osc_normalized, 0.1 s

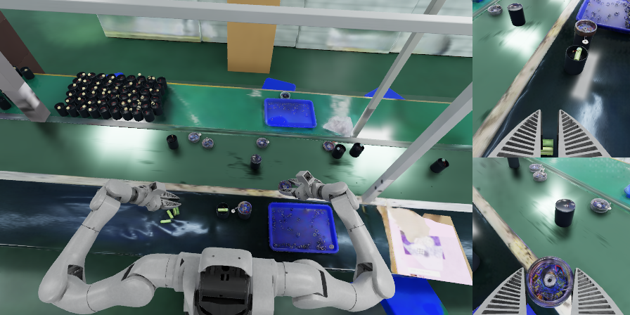R 495 -256 124, 45 49 -74, 74 -67 1, 69. L 367 268 139, 26 -56 -78, -92 -40 -2, 22. Camera -129 -20 1301, 55 2 -83, 6 -100 2

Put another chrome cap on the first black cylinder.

[-0.079, 0.158, 0.006, -0.003, 0.001, 0.108, 0.04, -0.005, -0.001, -0.004, 0.000, 0.000, 0.000, 0.63]
